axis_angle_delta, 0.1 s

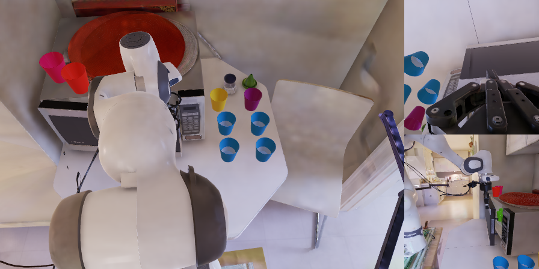R 496 -15 292, 6 -5 -100, 31 95 -3, 0. Camera -96 -73 1093, 54 -7 -84, -13 -99 0

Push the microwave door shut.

position: 3.9 -0.8 -0.3; rotation: 0.66 -0.54 0.52 1.9; gripper: 0.0
